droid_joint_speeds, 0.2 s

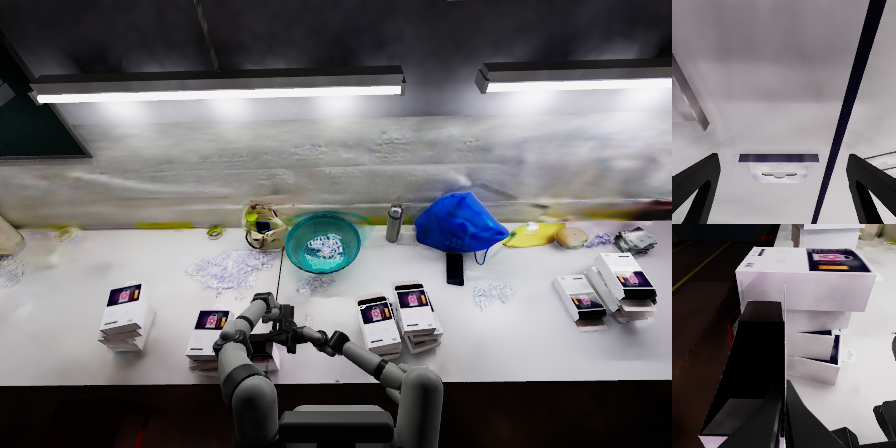R joints -11 13 -56 -92 8 3 -36, 342 245 179, -3 98 -20, 100 3 0, 2. L joints -44 26 -61 -47 -97 -42 -14, 492 246 20, 20 0 -98, -1 100 0, 78. Camera -90 -18 1289, 65 2 -76, 0 -100 -3

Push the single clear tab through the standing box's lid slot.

[0.00, 0.00, 0.00, 0.00, 0.00, 0.00, 0.00, 1.00, 0.02, -0.03, 0.02, 0.04, -0.04, 0.02, 0.02, 0.13]
